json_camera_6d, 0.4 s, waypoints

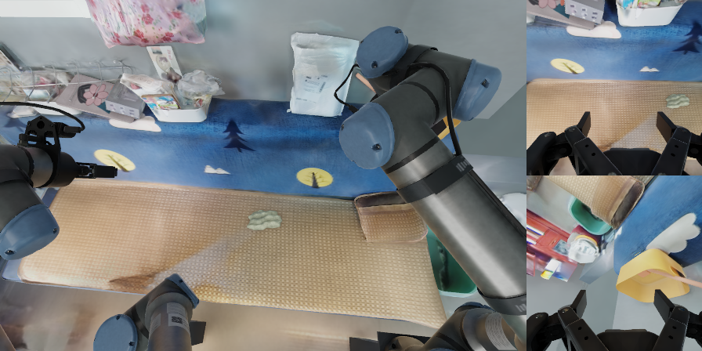R 378 -131 643, 63 22 75, -48 -65 59, 88. L -418 -11 667, 7 1 100, 100 6 -7, 88. Camera 1510, -5 -49 -87
{"right": {"position": [0.378, -0.131, 0.643], "rotation": [-0.613, 0.731, 0.300, -0.481, -0.647, 0.592], "gripper": 0.088}, "left": {"position": [-0.418, -0.011, 0.667], "rotation": [0.057, -0.998, 0.010, 0.996, 0.056, -0.072], "gripper": 0.088}}

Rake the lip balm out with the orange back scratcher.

{"right": {"position": [0.327, -0.196, 0.665], "rotation": [-0.207, 0.973, 0.100, -0.692, -0.218, 0.688], "gripper": 0.088}, "left": {"position": [-0.418, -0.011, 0.667], "rotation": [0.057, -0.998, 0.010, 0.996, 0.056, -0.072], "gripper": 0.088}}
